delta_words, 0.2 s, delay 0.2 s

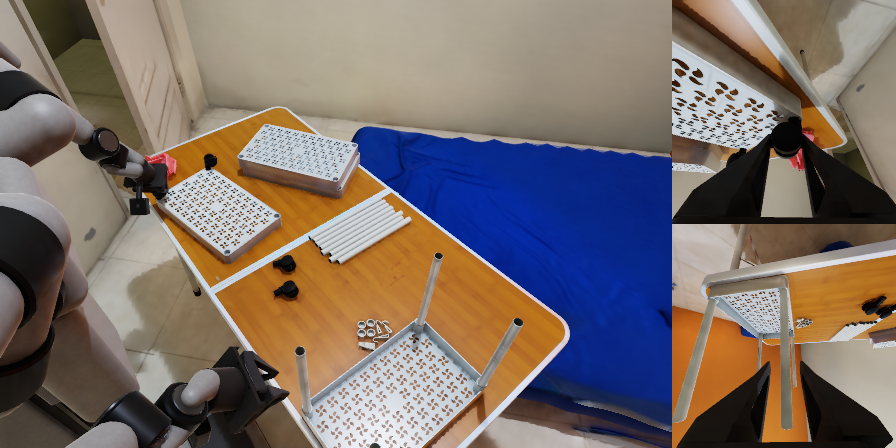R -93 662 276, 60 72 35, -50 -1 86, 36. L -487 792 880, 3 91 41, -100 2 1, 36. Camera 860, 0 73 69, 100 0 0

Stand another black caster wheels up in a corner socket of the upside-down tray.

R right 0 open 1 L left 1 up 10 near 1 open 18
